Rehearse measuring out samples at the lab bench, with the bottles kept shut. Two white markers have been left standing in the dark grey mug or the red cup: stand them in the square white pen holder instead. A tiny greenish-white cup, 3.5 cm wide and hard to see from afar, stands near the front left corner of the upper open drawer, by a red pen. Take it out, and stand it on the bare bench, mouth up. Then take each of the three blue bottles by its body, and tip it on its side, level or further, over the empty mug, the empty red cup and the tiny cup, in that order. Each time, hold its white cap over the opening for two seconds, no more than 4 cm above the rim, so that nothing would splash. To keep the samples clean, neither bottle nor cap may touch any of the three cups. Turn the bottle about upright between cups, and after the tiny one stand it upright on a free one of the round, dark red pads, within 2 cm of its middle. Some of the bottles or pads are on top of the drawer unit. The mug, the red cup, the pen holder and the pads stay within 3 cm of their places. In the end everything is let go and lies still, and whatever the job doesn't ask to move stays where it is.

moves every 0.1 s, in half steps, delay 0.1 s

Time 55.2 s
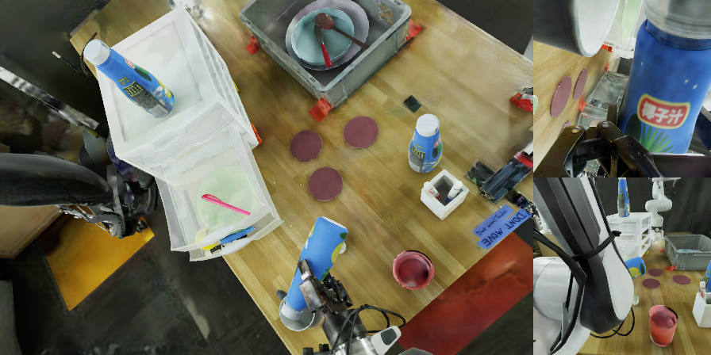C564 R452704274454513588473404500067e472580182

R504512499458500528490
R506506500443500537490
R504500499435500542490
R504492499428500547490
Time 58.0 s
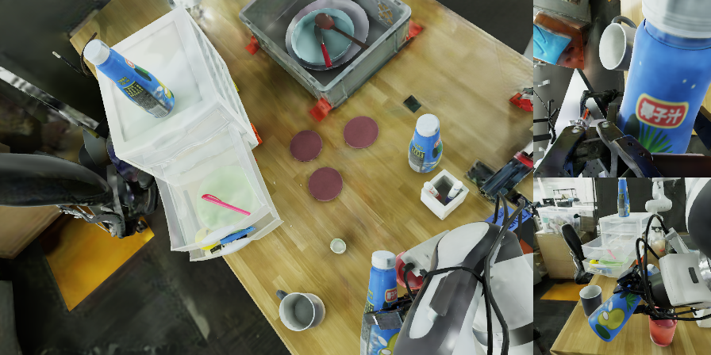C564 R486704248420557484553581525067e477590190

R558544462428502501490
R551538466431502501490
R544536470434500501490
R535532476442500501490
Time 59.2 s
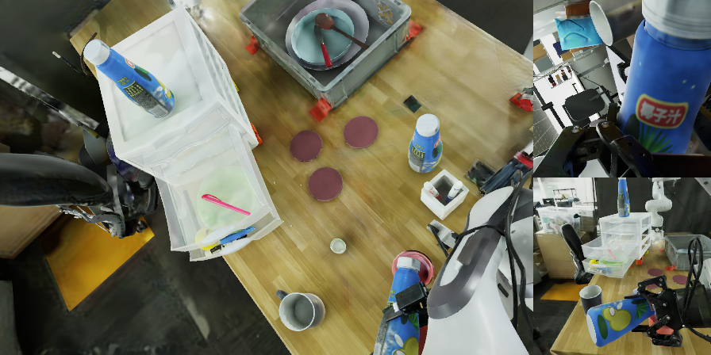C564 R492705244416540463551582475067e485610201

R517526477492492500490
R513526482493494501490
R507520487496496501490
R503512494
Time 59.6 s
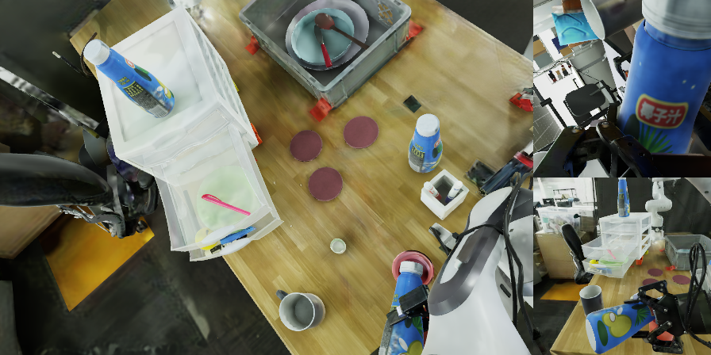C564 R494708242417539460551581472067e485613202

hold
R501494501
R501492501
R501494499
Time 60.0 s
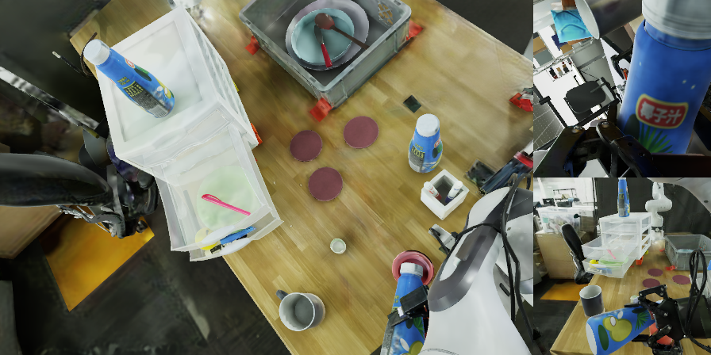C564 R494709242417538459552581472067e486615203

R500496497
R497498497
R497498497
R497498497
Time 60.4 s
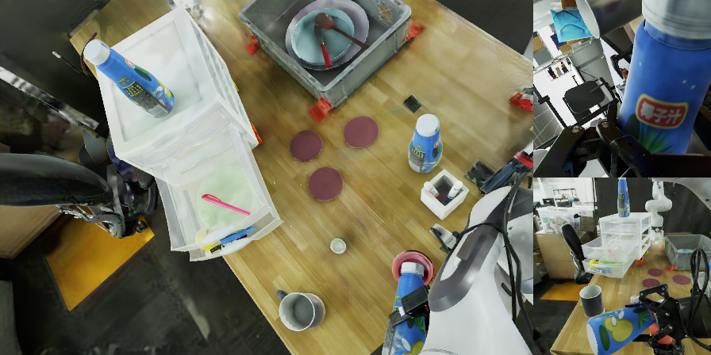C564 R495709242418539459552581473067e486615203

R497498497
R497498497
R497498497
R497498497
R497496497
R499496499
R497498500
hold
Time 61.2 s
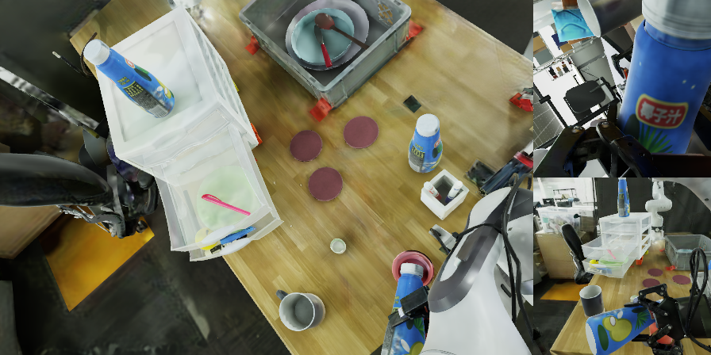C564 R494708241417538459551581473067e485615203

hold
R500504503
R500504503
R500504503
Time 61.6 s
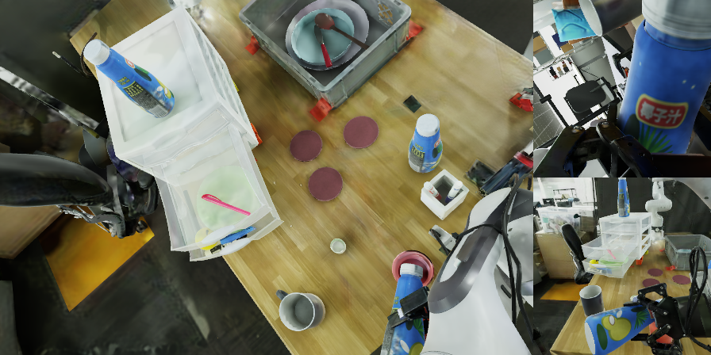C564 R494708241417538459551581473067e485614203

R500504503
R500504503
hold
hold
hold
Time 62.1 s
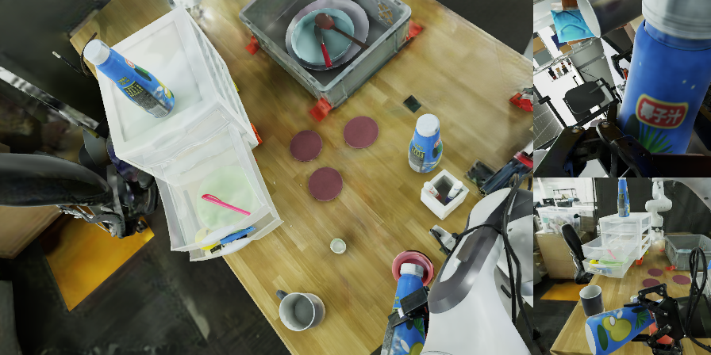C564 R494708241417539459552581473067e485614203

R501502501510496501490
R504504501518494504490
R503504503541486507490
R501502501559480511490
R489488508582474514490
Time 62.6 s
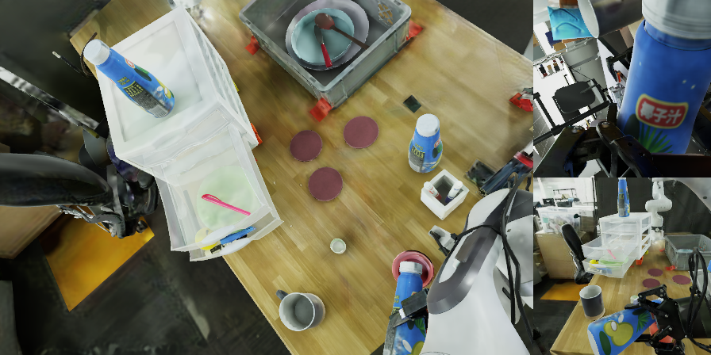C564 R495710243419543461550586490067e485611201

R477474514596470520490
R465462518605468520490
R456454521609468521490
R451454524609470521490
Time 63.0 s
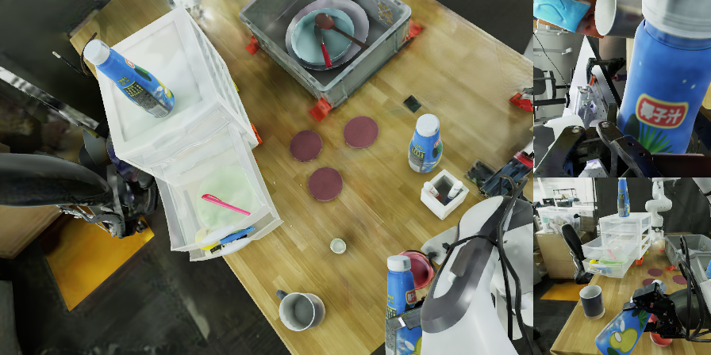C564 R493709246420552469541584536067e483603197

R448456527609470524490
R452462528606472524490
R455466528603474524490
R458470531596478523490
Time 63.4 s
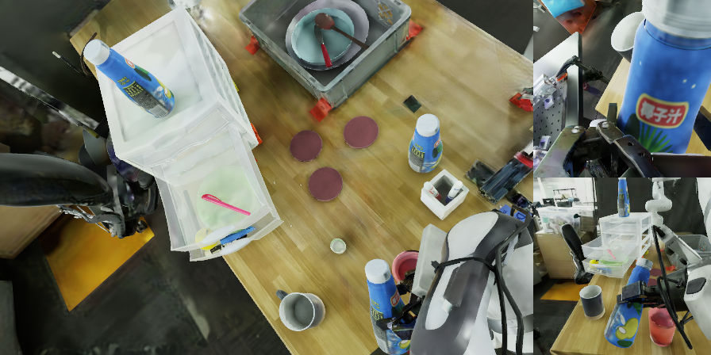C564 R486704250418556484521554581067e481592190

R459472535591480520490
R453476544576484517490
R446478554565486514490
R443488557534496503490
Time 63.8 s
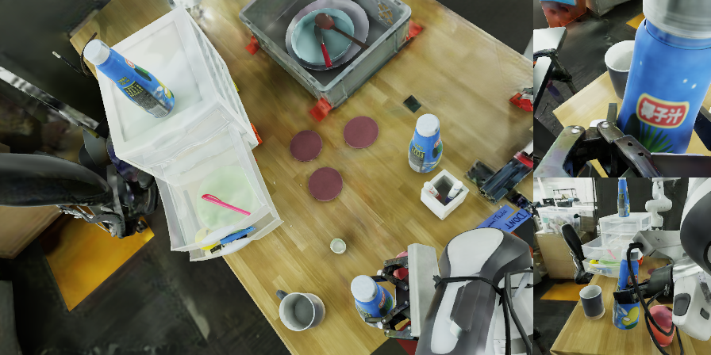C564 R478701256414551497504511599067e480587185

R445498558510504493490
R460516545477514472490
R473528535455520455490
R490540518433526439490
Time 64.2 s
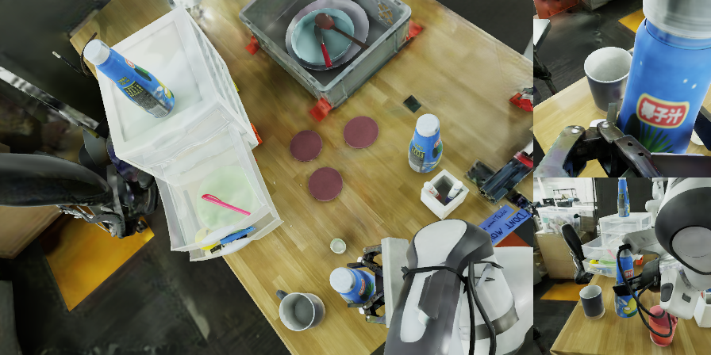C564 R471703262418557498505510599067e477586186

R503548503422528428490
R514554494418532424490
R521558493417534422490
R525556494428532431490
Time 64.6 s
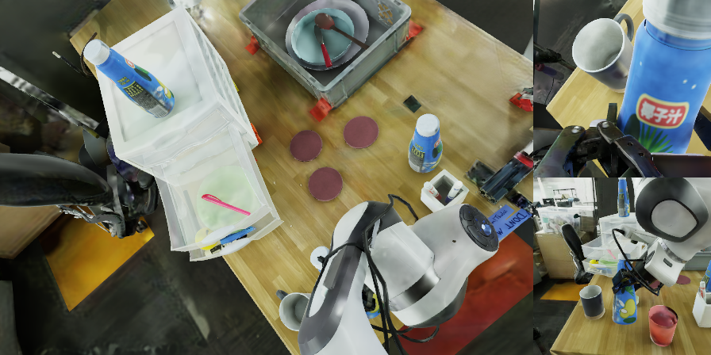C564 R469712262440578480524540588067e467583191

R530554501436528439490
R533554510446524449490
R534554511453522456490
R531550511455522460490
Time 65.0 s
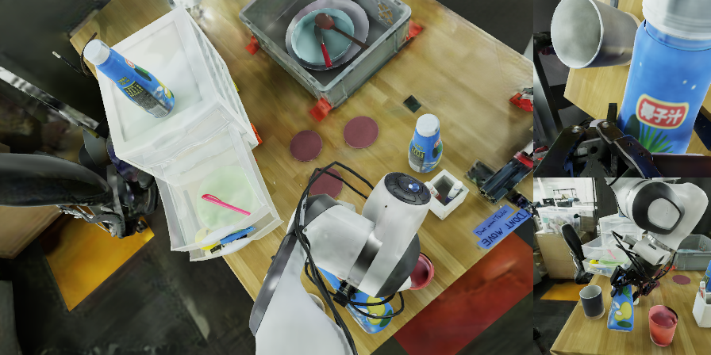C564 R470719259464584460549554569067e459587199

R528546511453520462490
R525538511453520462490
R523534511455518460490
R518526513455518460490
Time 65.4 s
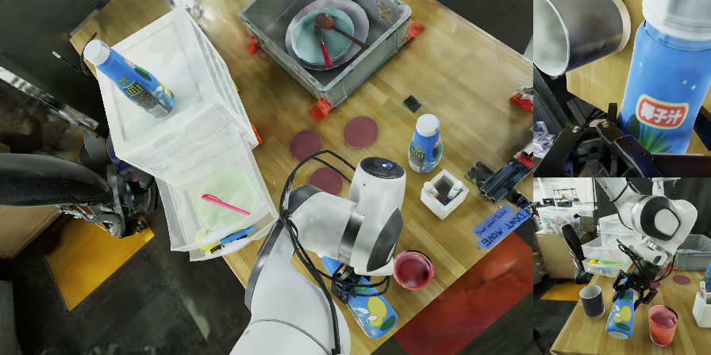C564 R472724258475580446563556554067e457595207

R517522511455516460490
R516514513459516462490
R516510513462514465490
R513506513467512470490
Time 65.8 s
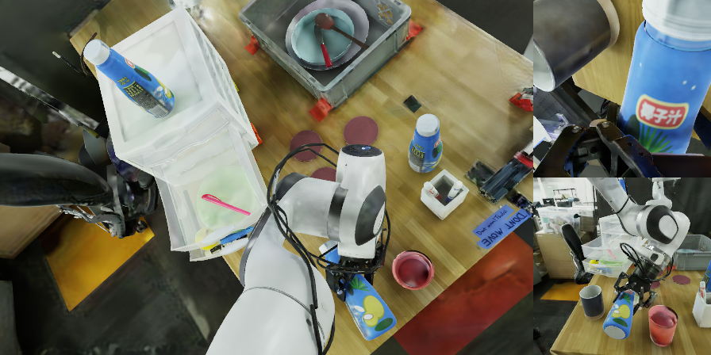C564 R472726258484572433575553539067e453603213

R513504513475510475490
R513504513482508482490
R513502510487506487490
R513502510492504492490
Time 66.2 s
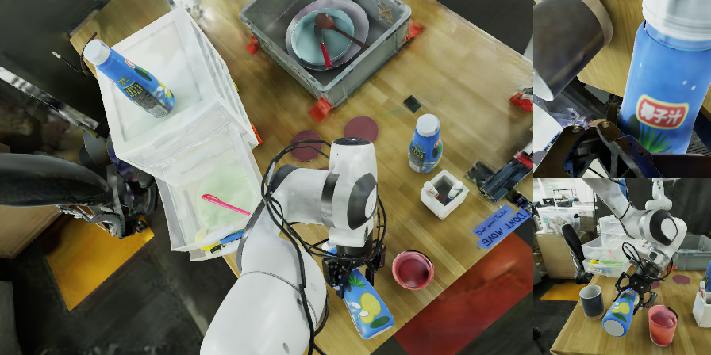C564 R472726259487568428580550533067e452609217

R513500507493504493490
R511500506493504493490
R508502508494502494490
R504502510
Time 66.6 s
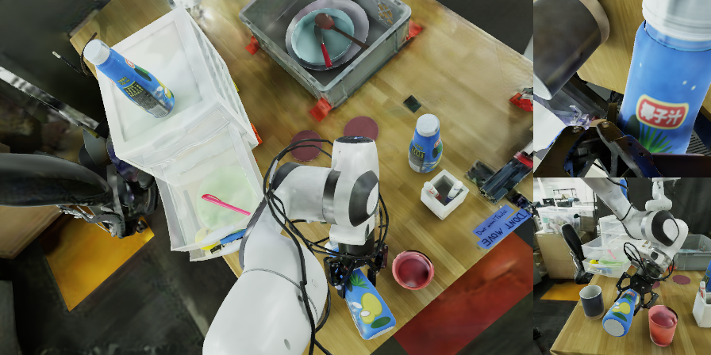C564 R473726258487566426581550530067e452611217

R501502510
R501498507
R500496503
hold
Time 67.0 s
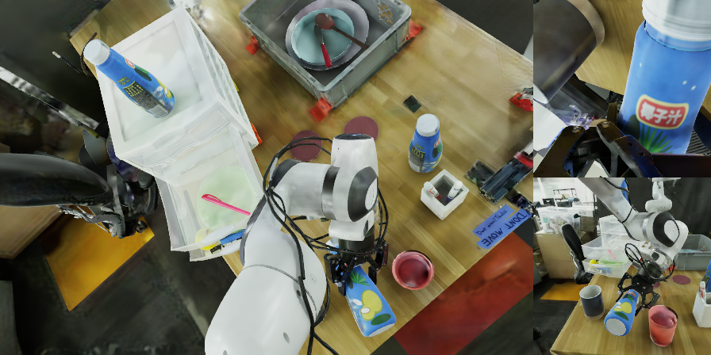C564 R473727260488566425582549530067e451613219

hold
hold
hold
hold
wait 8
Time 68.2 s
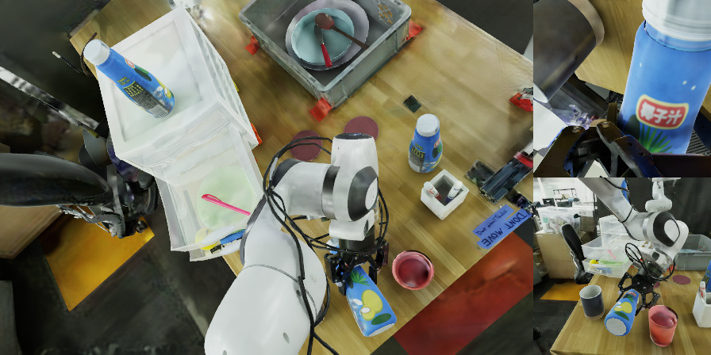C564 R473727259488565425582549530067e451613219

hold
hold
hold
hold
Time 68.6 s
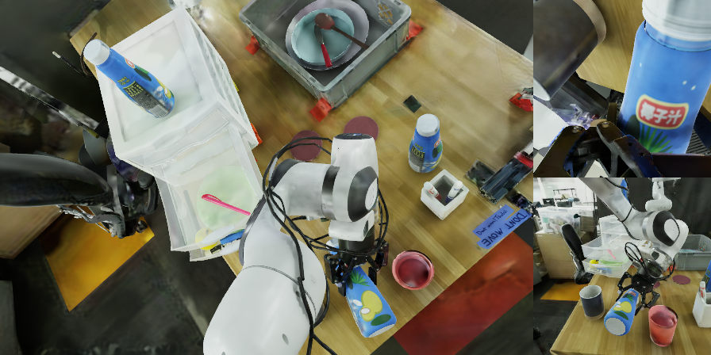C564 R473726259488565425582549530067e451612218

R500504503
R500504503
R500504503
R500504503
R500504503
R500504503
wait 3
R499504501507500504490
R500508503514500508490
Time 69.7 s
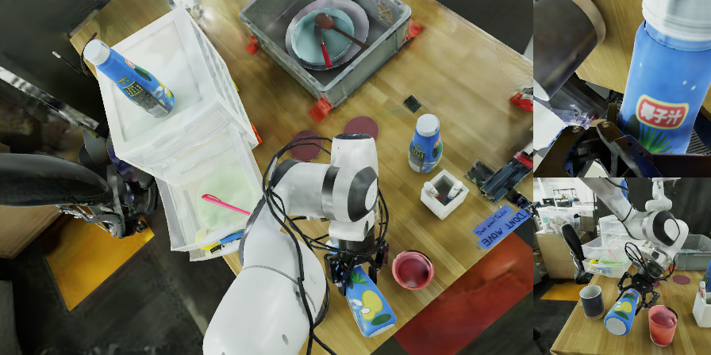C564 R474726259488566426582549531067e451612218

R499504504527500516490
R493496504535500521490
R483480514551500531490
R475466523562500540490
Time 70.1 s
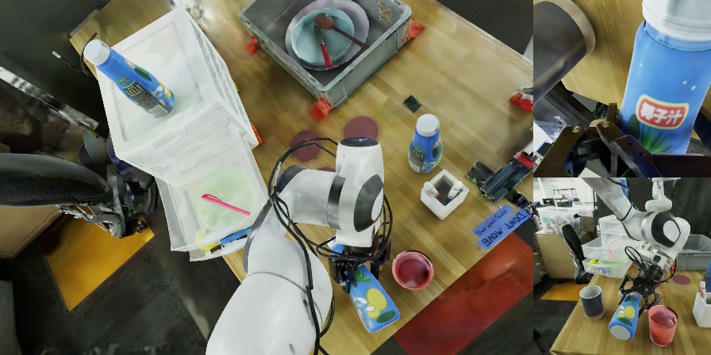C564 R475730263484576437577549541067e454605214

R465444535575500547490
R459426544582500551490
R458414551589500552490
R456410555591498554490
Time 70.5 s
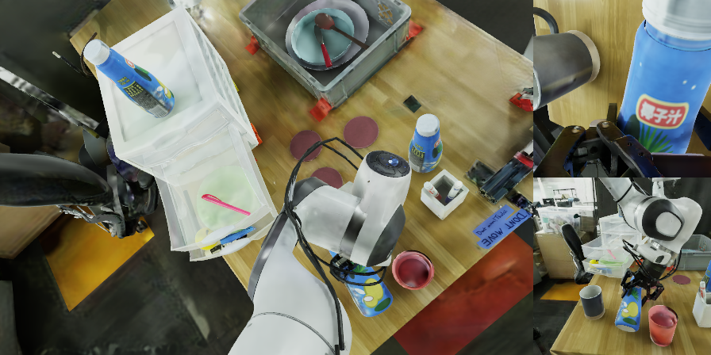C564 R470723272463588471564546562067e459592203

R458412559592498552490
R458416562591498551490
R459422575591500548490
R459424586591502548490
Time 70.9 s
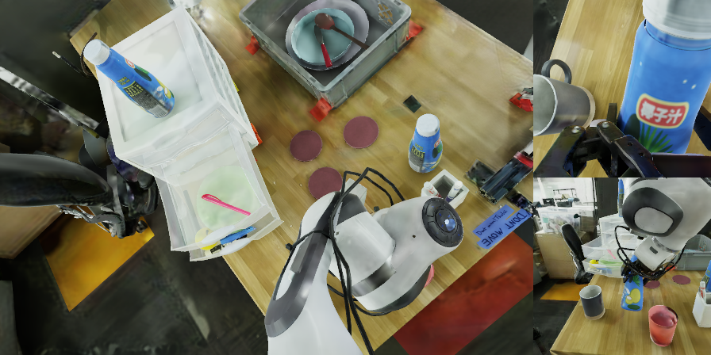C564 R463711283439579511551528581067e464583192

R458436616581508541490
R455448641569516535490
R453470671550524524490
R452490692535530518490
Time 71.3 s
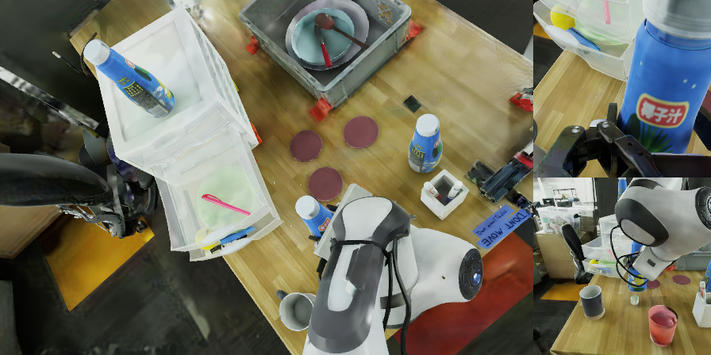C564 R457702296429559538552507585067e468583190

R455504706520534511490
R458514715511538508490
R459522716504542507490
R458524718503546508490
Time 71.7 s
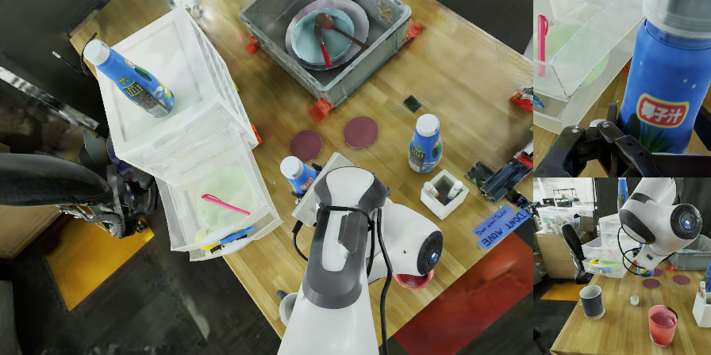C564 R450701322435552555564499577067e468591198

R463530701501546510490
R469534687501544510490
R483554644500536511490
R494570610500528511490
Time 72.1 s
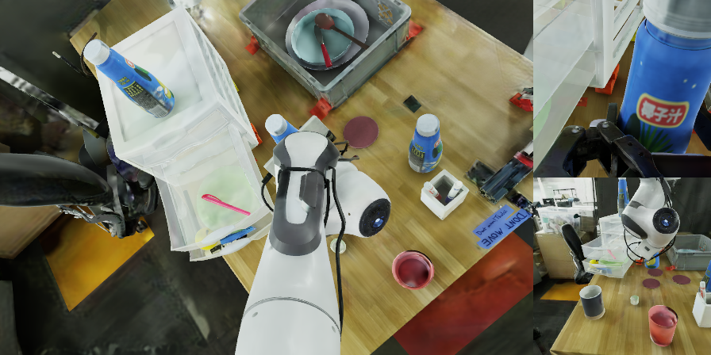C564 R442703346447551567577498563067e463603210

R506578574499518510490
R514578551500514508490
R514564537500510508490
R511550531501508507490
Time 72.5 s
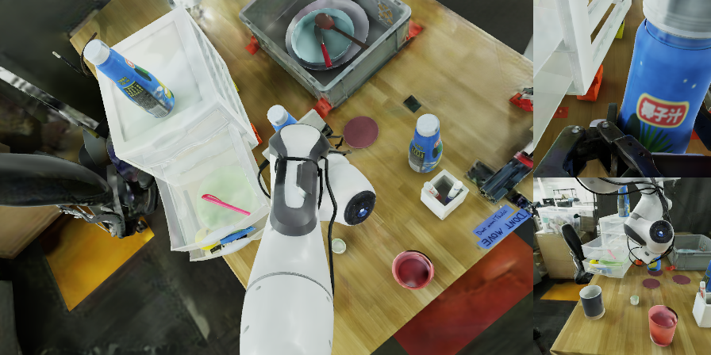C564 R441713354450551570582500558067e461613216

R507532527503506506490
R503518525503506503490
R500510523503504503490
R499508521501504504490
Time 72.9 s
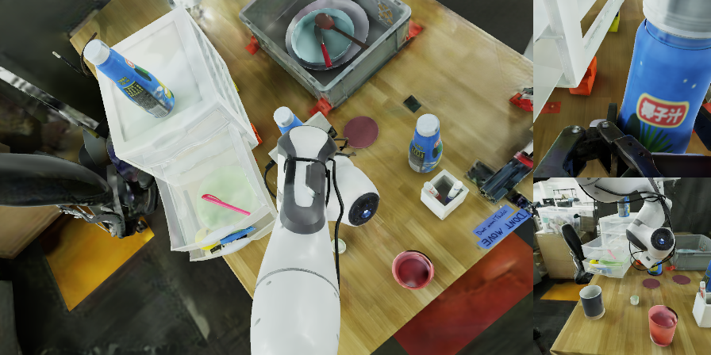C564 R442717355451551571582500557067e462617217

R499510518501504504490
R500512517501504504490
R500512514
R501510510
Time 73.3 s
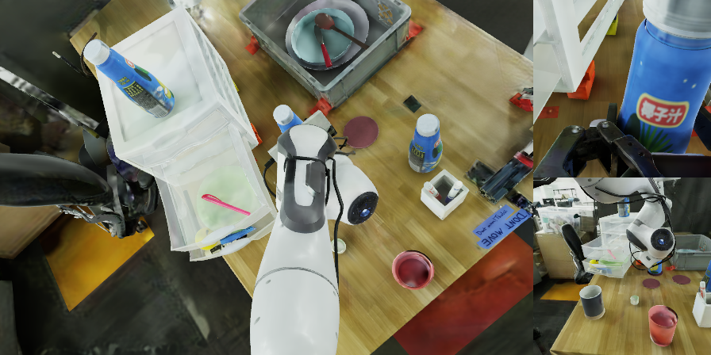C564 R442717357451550572583501556067e461618218

R503506506
R503502503
hold
R503500497
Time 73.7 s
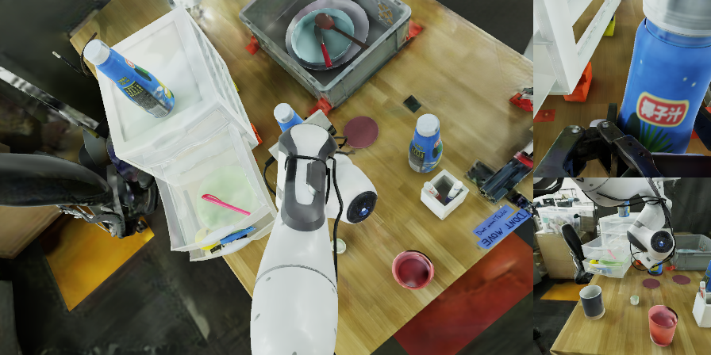C564 R442718358452549572583501555067e460620219

hold
hold
hold
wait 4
R500500497500500500516
